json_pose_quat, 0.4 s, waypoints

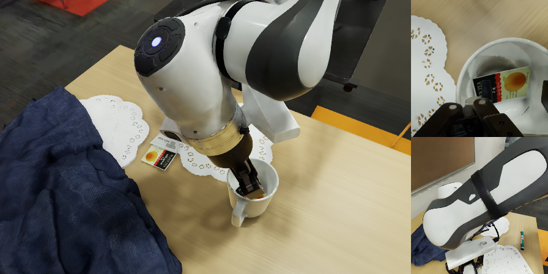R 594 211 90, -28 29 -91, 70 71 2, 48. Camera 937 309 615, -56 -32 -76, -49 87 -1
{"arm": {"position": [0.594, 0.211, 0.090], "rotation": [0.188, -0.370, -0.906, -0.085], "gripper": 0.048}}

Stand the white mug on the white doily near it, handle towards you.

{"arm": {"position": [0.571, 0.189, 0.124], "rotation": [0.136, -0.439, -0.883, -0.097], "gripper": 0.034}}
